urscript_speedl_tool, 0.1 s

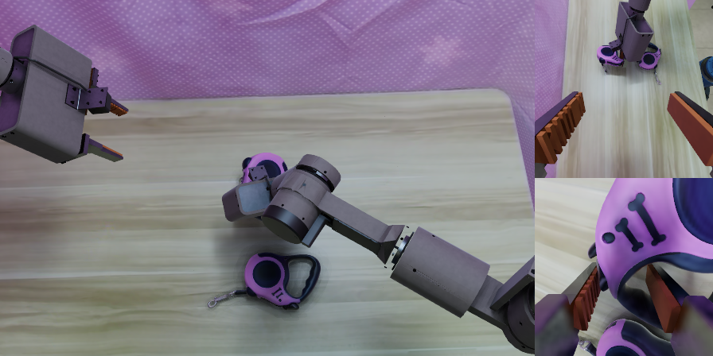R -27 999 394, -32 93 21, 92 25 30, 31. L -199 721 389, 56 83 0, 0 0 -100, 61. Camera 1069, 0 91 41, 100 0 0

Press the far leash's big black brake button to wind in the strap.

speedl(in_tool([-0.039, -0.018, 0.049, 0.00, 0.00, 0.00]), a=5) # right
rq_move(255) # right
speedl(in_tool([0.000, 0.000, 0.000, 0.00, 0.00, 0.00]), a=5) # left
rq_move(24) # left
